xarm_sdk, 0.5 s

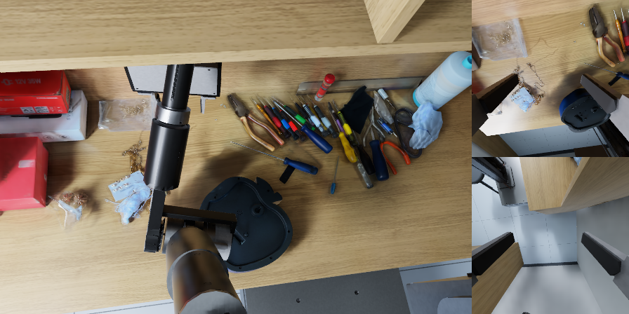R 260 -473 357, -5 15 -99, 99 -11 -7, 82. L 460 401 148, -3 -4 -100, -16 -99 4, 79. Camera 103 406 804, 34 -14 -93, -12 -99 11
right.set_servo_cartesian([259.9, -472.7, 357.5, -176.1, -8.0, 83.3])
right.set_gripper_position(847)
left.set_servo_cartesian([460.1, 401.1, 147.8, 177.6, 1.2, -9.0])
left.set_gripper_position(815)

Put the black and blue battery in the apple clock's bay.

right.set_servo_cartesian([208.6, -404.8, 235.5, -157.3, -23.3, 66.0])
left.set_servo_cartesian([419.2, 368.2, 149.1, 172.2, 1.9, -45.7])
left.set_gripper_position(706)
